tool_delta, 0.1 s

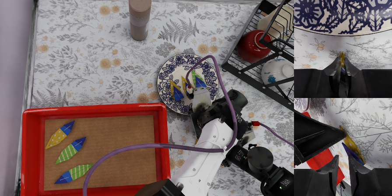R 225 695 -69, -59 66 47, 52 75 -41, 19. L 216 708 -24, 0 100 0, 97 0 26, 6. Camera 723, 5 99 13, 100 -5 0

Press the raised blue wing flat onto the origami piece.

R503516508499502502499 L494491516506496500499
